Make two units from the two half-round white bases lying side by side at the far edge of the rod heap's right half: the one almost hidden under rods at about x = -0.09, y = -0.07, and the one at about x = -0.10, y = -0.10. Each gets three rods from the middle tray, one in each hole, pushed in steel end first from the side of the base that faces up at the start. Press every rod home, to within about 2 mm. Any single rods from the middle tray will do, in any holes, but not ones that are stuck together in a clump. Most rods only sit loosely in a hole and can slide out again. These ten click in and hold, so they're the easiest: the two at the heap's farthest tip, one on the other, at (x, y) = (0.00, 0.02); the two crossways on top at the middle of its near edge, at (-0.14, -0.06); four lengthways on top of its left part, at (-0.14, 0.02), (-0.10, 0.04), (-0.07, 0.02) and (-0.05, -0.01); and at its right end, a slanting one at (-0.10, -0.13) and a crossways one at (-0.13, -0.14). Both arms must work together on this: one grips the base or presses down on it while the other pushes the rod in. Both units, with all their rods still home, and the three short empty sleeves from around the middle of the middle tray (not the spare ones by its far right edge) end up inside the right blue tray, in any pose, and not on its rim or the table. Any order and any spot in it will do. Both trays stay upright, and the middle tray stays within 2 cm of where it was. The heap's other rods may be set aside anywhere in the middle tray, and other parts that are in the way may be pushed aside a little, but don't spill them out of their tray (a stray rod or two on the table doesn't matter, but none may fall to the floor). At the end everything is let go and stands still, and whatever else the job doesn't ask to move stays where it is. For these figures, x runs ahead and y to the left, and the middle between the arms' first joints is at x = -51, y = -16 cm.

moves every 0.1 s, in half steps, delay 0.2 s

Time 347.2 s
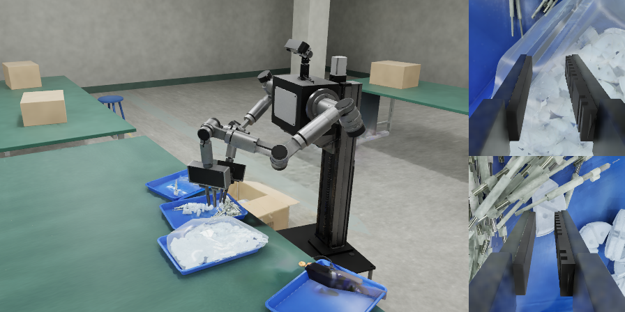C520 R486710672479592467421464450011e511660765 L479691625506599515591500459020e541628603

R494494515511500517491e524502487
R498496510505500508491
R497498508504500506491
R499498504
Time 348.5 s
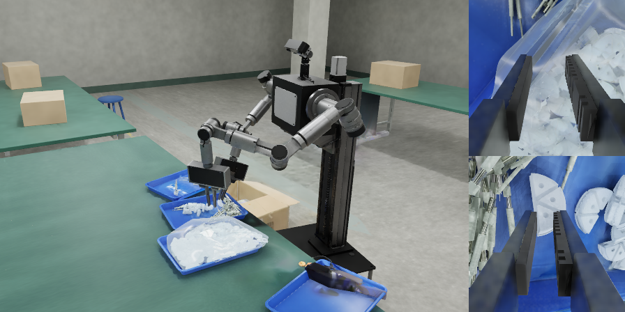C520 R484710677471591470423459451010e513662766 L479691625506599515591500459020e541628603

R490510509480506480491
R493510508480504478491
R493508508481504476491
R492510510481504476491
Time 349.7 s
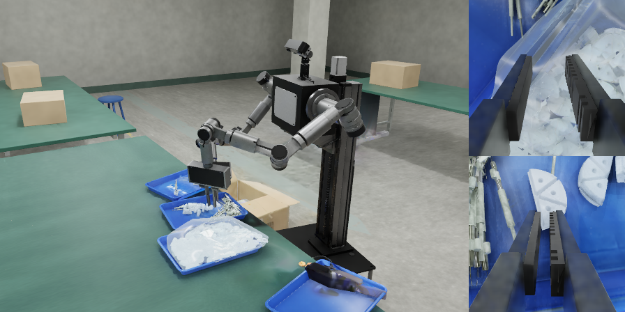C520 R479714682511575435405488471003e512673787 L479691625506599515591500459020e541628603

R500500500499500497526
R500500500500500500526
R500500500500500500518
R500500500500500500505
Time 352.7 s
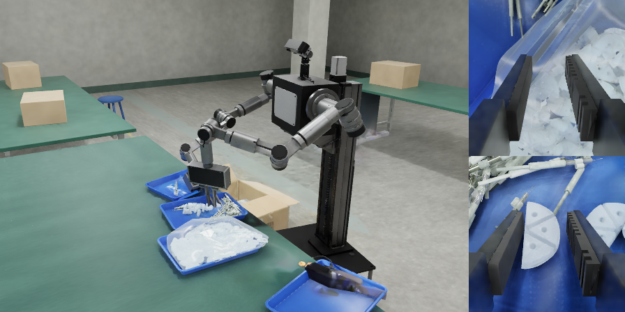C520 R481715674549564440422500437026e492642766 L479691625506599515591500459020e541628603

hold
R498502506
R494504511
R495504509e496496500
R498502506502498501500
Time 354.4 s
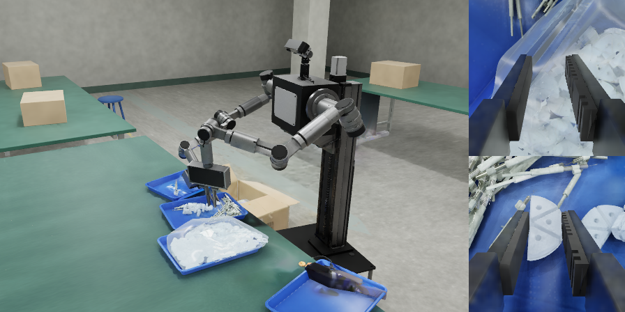C520 R479711676548564440422500437019e492646769 L479691625506599515591500459020e541628603

R497488501
R500494500
hold
hold
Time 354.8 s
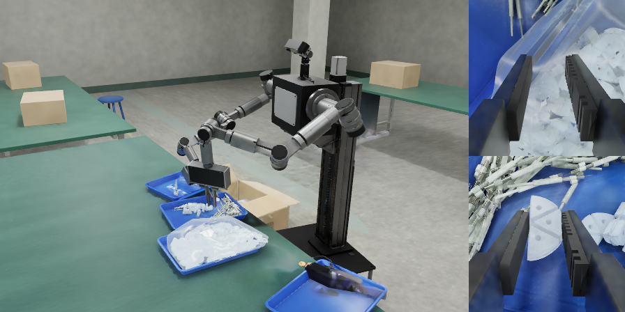C520 R479708677548564440422500437019e492647771 L479691625506599515591500459020e541628603

hold
R497488508 L497508514
R495476513 L496516528
R489452524497500501490 L493528548
R484430532497502503490 L489540564500502500500
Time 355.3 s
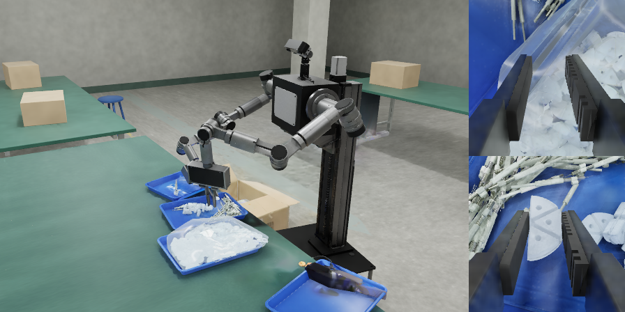C520 R479706678548564440422500437019e492649773 L479692627506599515591501459020e541629605

R457432552479506516490 L487548563
R435438568462510527490 L486554555500502500500
R423456576457516535490 L490550528
R417464576452520544490e555576599 L494542504
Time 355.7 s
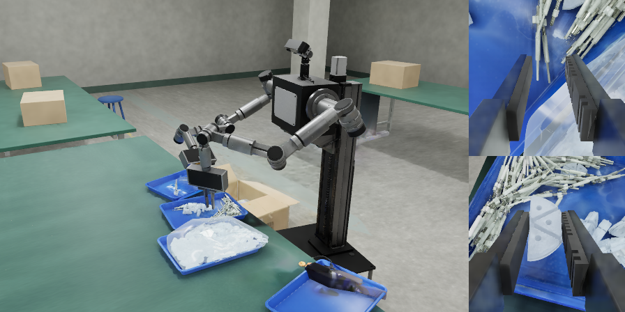C520 R474693684544562434422491439019e491655782 L477699638506599515591501458020e539632611

R416468578454522545490e566566586 L497530497
R416470578457524546490 L499520497
R429476570466522541490 L499512497
R438478558472522535490 L499508497
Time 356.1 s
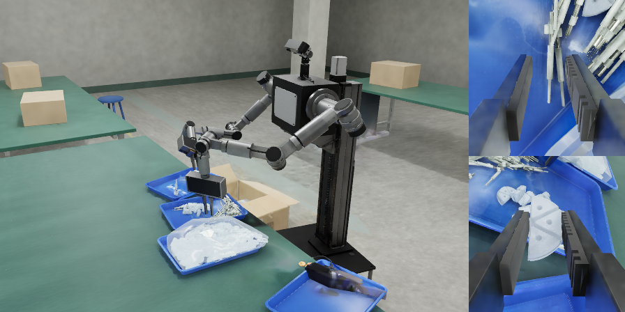C520 R454683703513541410427443463019e502672805 L475709641506599515591501458020e538634616

R452482544480518527490 L501504498
R466488534486514520490
R477490521491510514490 Le498504510
R486492510493506508490 Le498504510
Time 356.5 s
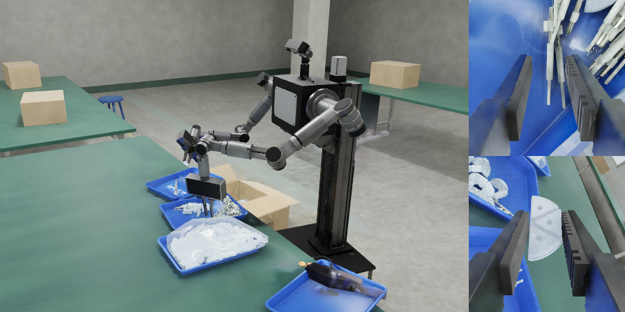C520 R443679714492525403439422485019e512678813 L475710641506599515591501458020e538635616

R492496505495504507490
R494498504
R497498503
hold
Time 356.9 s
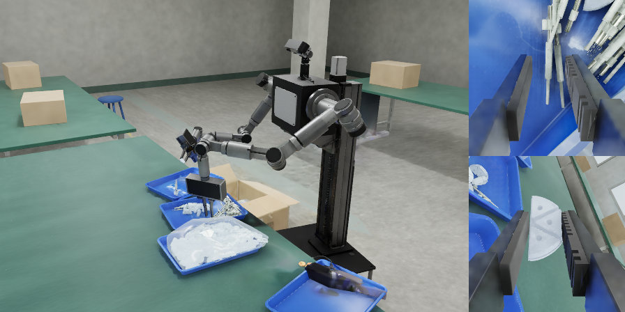C520 R439677717485518403445417493019e515679814 L475710640507599515591500458020e538635616

hold
hold
L498504493495504502492
L495508485487506506492
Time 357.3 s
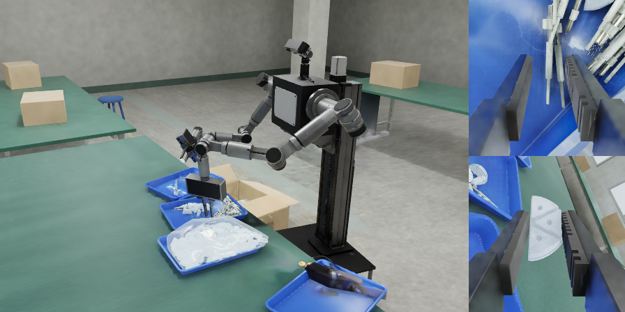C520 R439677717485518403445417493019e515679814 L475710640506599515591500458020e538636617

L497514490492504504494
L500518500497502501500
L501514503
L502508501
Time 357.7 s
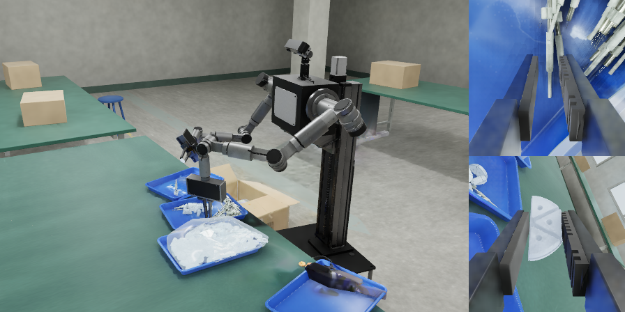C520 R439677717485518403445417493019e515679814 L474712639504599510589501455013e539637617

hold
hold
hold
hold
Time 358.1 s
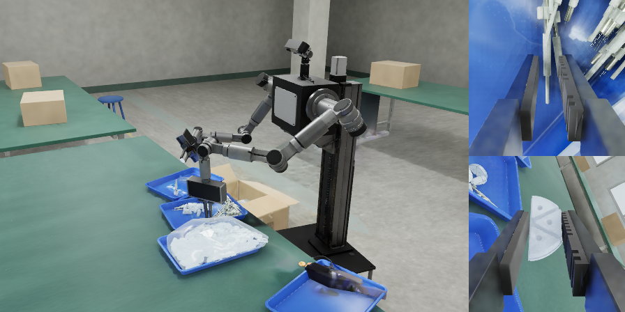C520 R439677717485518403445417493019e515679814 L475714639504599509589500455012e539638617

L495502502
L490504503
L490504505
L490502505
L496504505
L501508503
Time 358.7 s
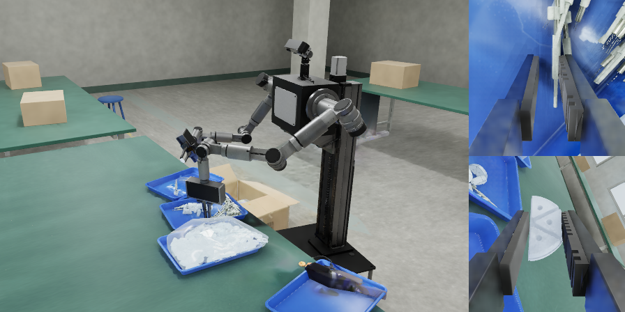C520 R439677717485518403445417493019e515679814 L473715640505599509589500455012e538637619

L502506501
hold
hold
hold
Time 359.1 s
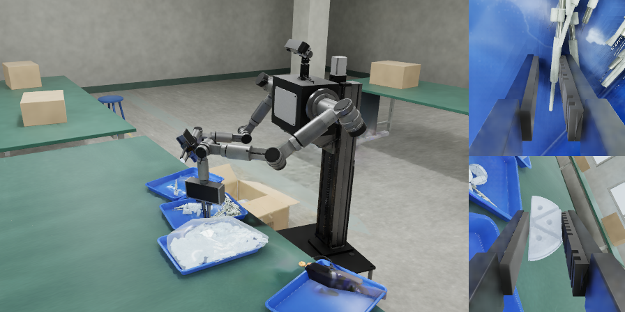C520 R439677717485518403445417493019e515679814 L473716640504599509589500455012e538636620

L503500499501498498500
L506500496
L503498497500500500489
L501500498500500500489
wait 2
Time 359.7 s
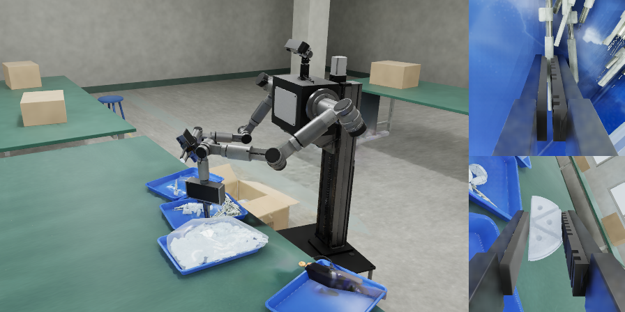C520 R439677717485518403445417493019e515679814 L473716640504599509589500455003e538637619

hold
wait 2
L493500491
L484498481499500502499
L484496479489500507499
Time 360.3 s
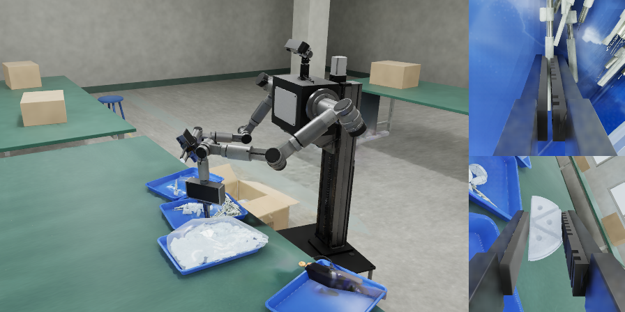C520 R439677717485518403445417493019e515679814 L473716640504599509589500455002e538637619

L491498478481500510498
L495498479481500512498
L494498481481500512498
L491484484484500509498
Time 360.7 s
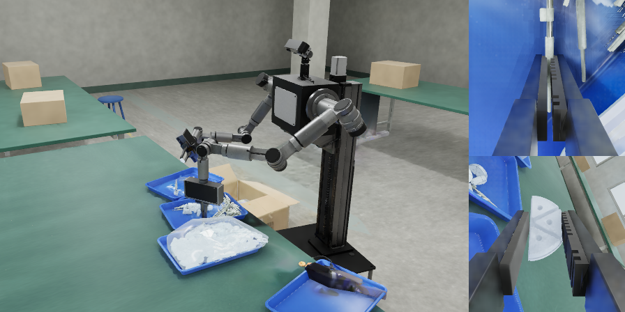C520 R439677717485518403445417493019e515679814 L470715635499600501589502455003e538637618

L490470486489500507498
L495470492e499504508
L499476497e500506511
L497484501
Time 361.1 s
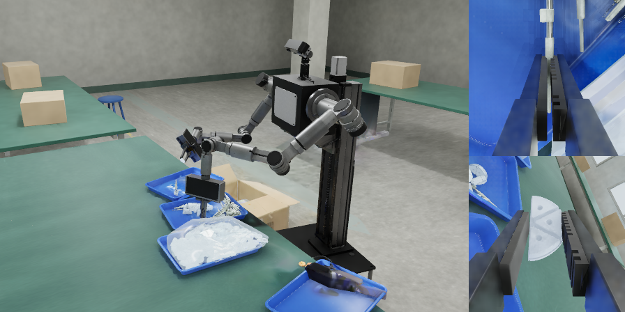C520 R439677717485518403445417493019e515679814 L469711632492599491589503455003e540639617

L499492497
L501496498
hold
hold
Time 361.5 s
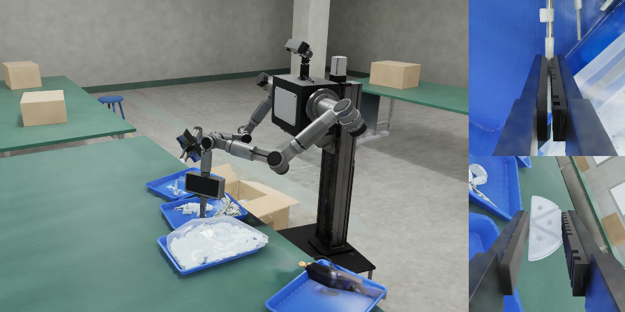C520 R439677717485518403445417493019e515679814 L469708632492599490589503455003e540639617

hold
L500484500
L500468500
L496458528513476505498
L493452555528454510498
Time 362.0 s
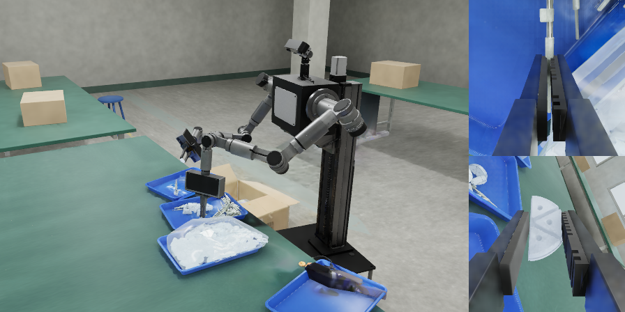C520 R439677717485518403445417493019e515679814 L469707632492599490589502455003e540639617

L491460571539440510498
L487468581544428508498
L487472582548426503499
L485472582551426500499
